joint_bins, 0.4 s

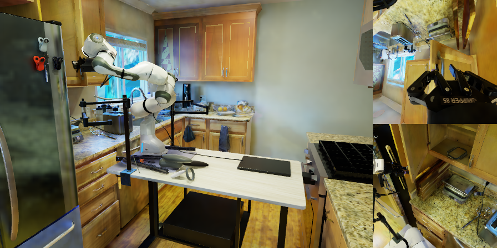R joints -20 -69 51 -114 2 104 52, 278 329 600, 78 -40 -48, 45 89 -1, 36. Camera -934 1558 578, 36 -91 -20, -93 -37 0

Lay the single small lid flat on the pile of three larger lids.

128 128 128 128 128 128 127 109
